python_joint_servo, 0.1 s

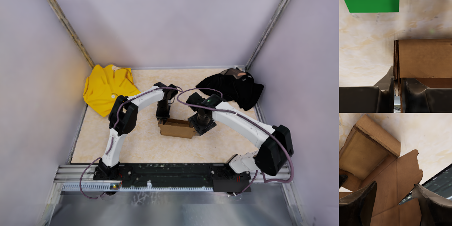R joints 39 82 66 -68 7 97, 196 -128 127, 12 -2 -99, -85 -52 -9, 51. L joints -38 131 105 -72 4 -30, 274 47 32, -16 3 -99, -14 -99 0, 7. Camera -111 -19 855, 49 3 -87, 0 -100 -3
right.servo_j([0.689, 1.428, 1.146, -1.193, 0.119, 1.696])
right.gripper.move(0.051)
left.servo_j([-0.667, 2.280, 1.833, -1.258, 0.074, -0.527])
left.gripper.move(0.007)

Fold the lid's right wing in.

right.servo_j([0.681, 1.493, 1.217, -1.186, 0.122, 1.432])
right.gripper.move(0.042)
left.gripper.move(0.000)
